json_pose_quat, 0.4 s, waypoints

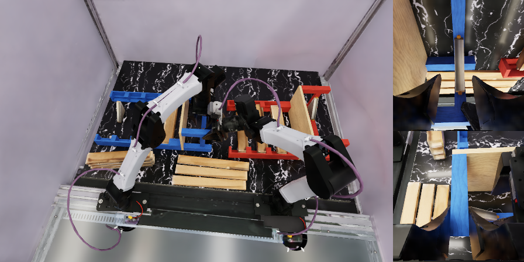R 239 -14 144, 2 94 -35, 100 -3 -3, 24. L 310 -1 122, 6 -2 -100, -6 -100 2, 45. Camera -193 -1 899, 51 3 -86, 3 -100 -1
{"right": {"position": [0.239, -0.014, 0.144], "rotation": [0.404, -0.597, -0.565, -0.400], "gripper": 0.024}, "left": {"position": [0.310, -0.001, 0.122], "rotation": [0.010, 0.999, -0.029, 0.030], "gripper": 0.045}}

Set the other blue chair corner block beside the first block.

{"right": {"gripper": 0.000}, "left": {"position": [0.277, 0.000, 0.053], "rotation": [-0.005, 0.997, -0.028, -0.068], "gripper": 0.046}}
